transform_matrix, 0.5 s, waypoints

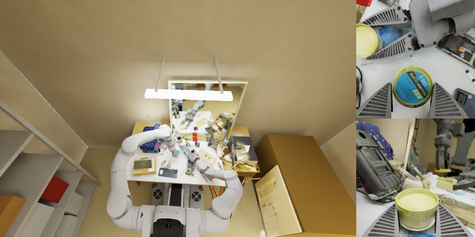R 685 -45 30, 81 52 -27, 55 -83 8, 68. L 555 17 88, 3 -20 -98, -95 -32 4, 73. Camera -96 -50 1313, 65 4 -76, 5 -100 -1
right matrix: 0.177 0.553 0.814 0.685 0.215 -0.829 0.516 -0.045 0.960 0.084 -0.266 0.030; gripper: 0.068
left matrix: 0.324 -0.946 0.026 0.555 -0.925 -0.322 -0.200 0.017 0.197 0.040 -0.980 0.088; gripper: 0.073

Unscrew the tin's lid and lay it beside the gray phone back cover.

right matrix: 0.218 0.555 0.803 0.695 0.146 -0.832 0.535 -0.041 0.965 0.001 -0.262 0.026; gripper: 0.027
left matrix: 0.083 -0.997 0.003 0.531 -0.990 -0.083 -0.116 0.011 0.115 0.007 -0.993 0.077; gripper: 0.033
